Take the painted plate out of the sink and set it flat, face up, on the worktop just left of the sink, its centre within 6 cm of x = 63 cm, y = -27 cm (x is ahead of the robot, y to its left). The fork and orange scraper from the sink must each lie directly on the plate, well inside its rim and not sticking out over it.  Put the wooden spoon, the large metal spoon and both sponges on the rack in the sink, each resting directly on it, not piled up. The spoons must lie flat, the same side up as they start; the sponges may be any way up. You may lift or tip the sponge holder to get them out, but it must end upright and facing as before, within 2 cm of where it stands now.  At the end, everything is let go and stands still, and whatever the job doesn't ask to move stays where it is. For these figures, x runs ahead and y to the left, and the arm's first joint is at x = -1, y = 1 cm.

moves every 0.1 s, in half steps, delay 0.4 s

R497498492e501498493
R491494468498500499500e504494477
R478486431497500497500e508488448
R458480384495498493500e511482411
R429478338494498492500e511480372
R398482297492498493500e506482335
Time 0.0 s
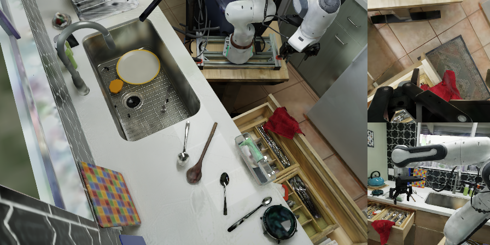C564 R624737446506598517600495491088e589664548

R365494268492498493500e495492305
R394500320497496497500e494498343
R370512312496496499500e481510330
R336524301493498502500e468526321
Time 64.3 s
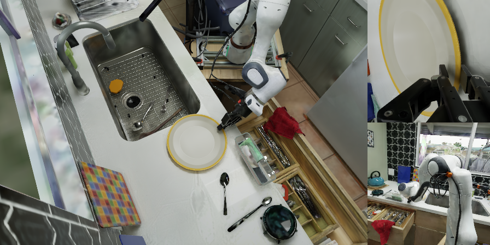C564 R544780379434566464558575532022e592668496

hold
hold
hold
R513488509
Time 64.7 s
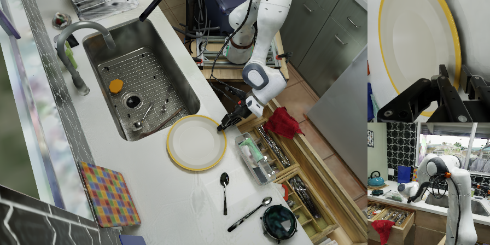C564 R544781379434565464557576532022e593669496

R527478515
R546450524
R558424534500504497500
R560418526505512488500
R555422516510518479500
R545434491516520469500
R536442471519520463500
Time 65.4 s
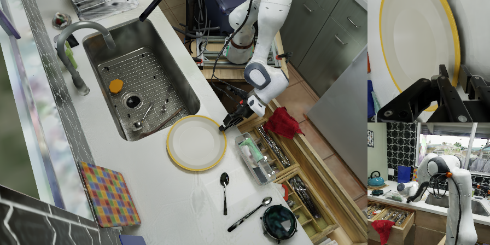C564 R547777378434565463557576531022e592668498

R537448455519510460505
R536454447517500459505
R537462445516490458500
R539468446516484458500
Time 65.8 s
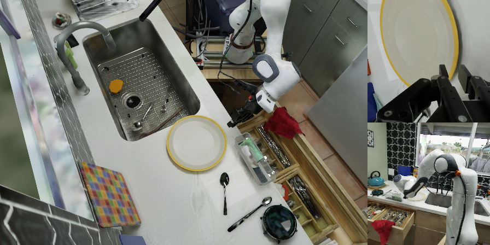C564 R555766377442576472571564528022e589666502

R541472450516484458508
R542476452516486458508
R542476452518488458506
R539476449518490458500
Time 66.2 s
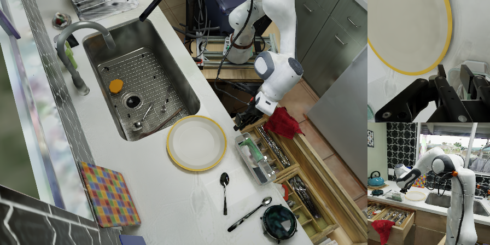C564 R561758368464590474584543532027e590667499

R532482454516490466500
R524490460514492475500
R519498472513494482500
R520502480513494485500
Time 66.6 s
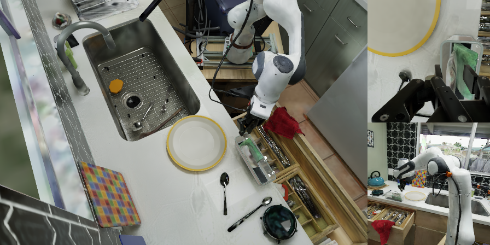C564 R567752360488597477590520539035e591670493

R516506490511496491500
R515510492511496494500
R515516495511496494500
R518520495511496491500
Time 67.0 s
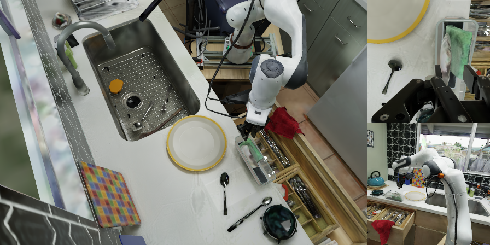C564 R569749355501598479591508541035e592673487

R515520495511496491500
R511518499509496492500
R510514504510498495500
R510512506508498497500
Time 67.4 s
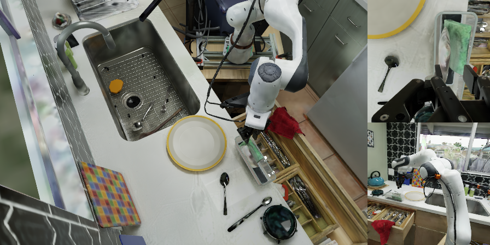C564 R570749352504598480591505542035e592675483

R512510511507498498500
R512510511507498498500
R511510512507498498500
R509508511507498498500
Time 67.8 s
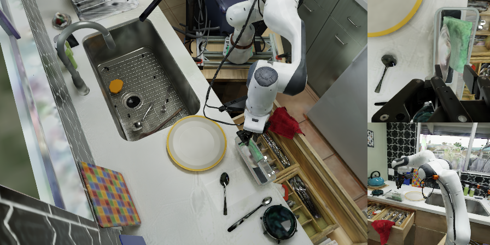C564 R570751351507598481591502542035e592677481

R506506505
R502502501
hold
hold
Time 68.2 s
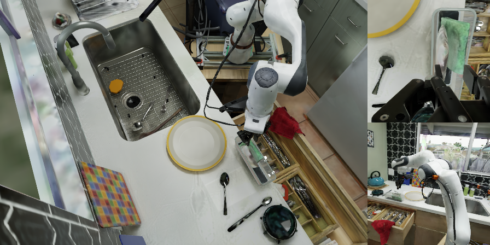C564 R571751352507598483590501543035e592677480

hold
hold
hold
R503530497
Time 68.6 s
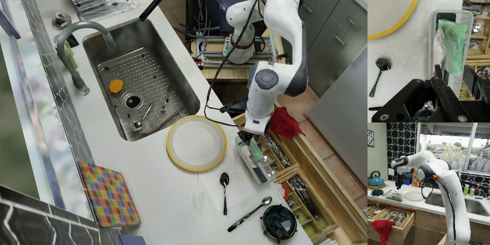C564 R571752352508598484590500543035e592677480

R505560491
R504570490500502500500
R501570487
R499562486
R499548489495502503500
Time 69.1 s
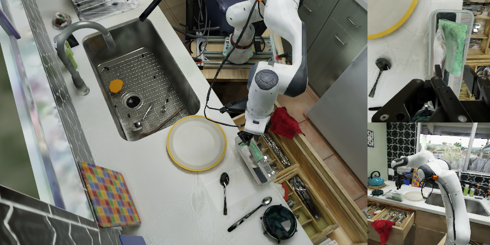C564 R572754352508599485590499544035e592678479

R499540489493502502500
R499532492493502502500
R501530493494502500500
R500526494
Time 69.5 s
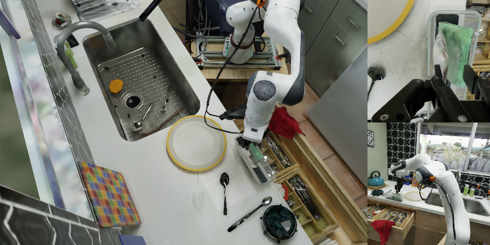C564 R572763351508599487590498543035e593681476

R500524494
R497516495494500500500
R498510496494500500500
R498506496493500502500
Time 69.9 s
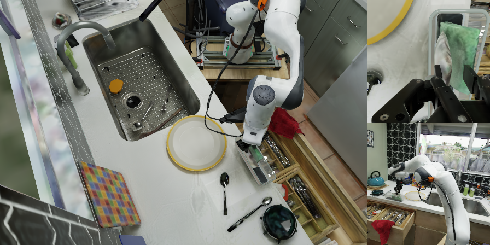C564 R573768350508599487590499543035e593682474

R498502496493500502500
R502502501493500502486
R505504507494500500486
R508502509496500502468
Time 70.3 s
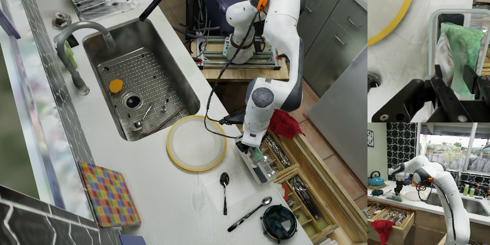C564 R572769350508599487590498543035e593683474

R506500511497500500477
R506496511497500500479
R505496510497502500487
R505496510497500500489
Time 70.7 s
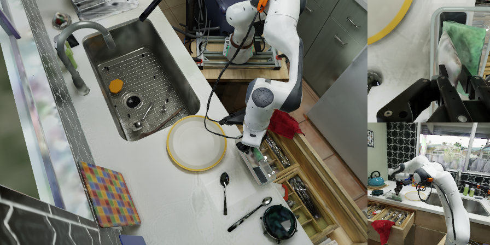C564 R572770349508599486590499543021e594683474

R505496510497502500489
R505494510497500500489
R505494510
R503494508
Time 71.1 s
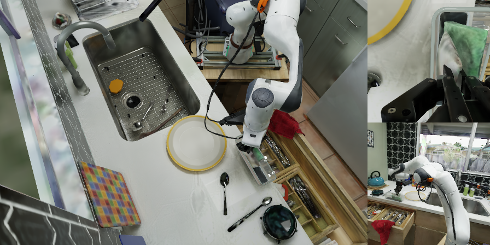C564 R572771349508599486590499543011e594682474

R500496506
hold
R496492502
R496484499
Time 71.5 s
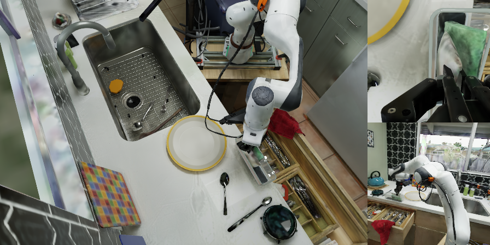C564 R573770350508598484590499543011e594681475

R496456502
R499430504
R499406507
R501392511
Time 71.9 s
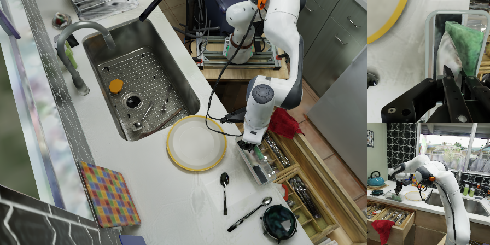C564 R574769350509598484590499543011e593680477

R501398511506504502490
R498410511506506502490
R496444507506506502490
R495472503507506504490
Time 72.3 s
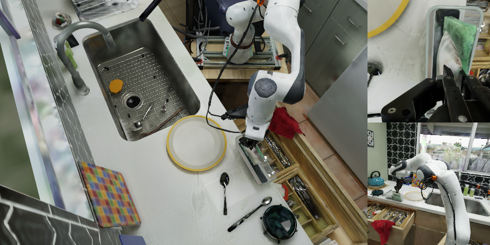C564 R574759351509598482590500544011e592678480

R493492502507504504490
R493500499507504504490
R493502499507504504490
R493502499507504504490
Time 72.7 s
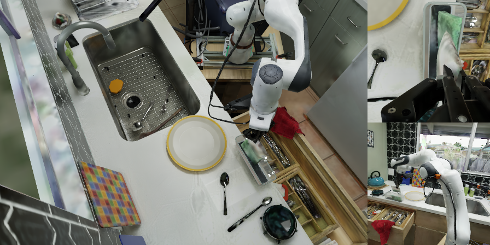C564 R575747352509598481590500544011e591675483

R493500496507504504490
R494500492505504504490
R495502490
R497504492
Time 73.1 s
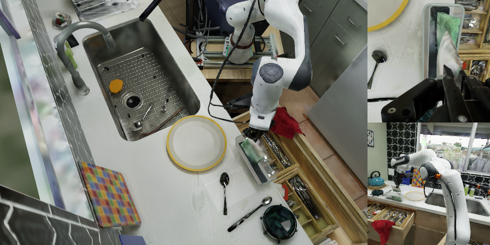C564 R575747353509598483590500544011e591676483

R498504496
hold
hold
R500496503
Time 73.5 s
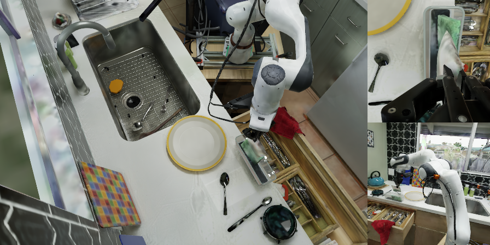C564 R574747352507599484591500542011e592677481

R502498504
R502498504
R503498503
R503498503
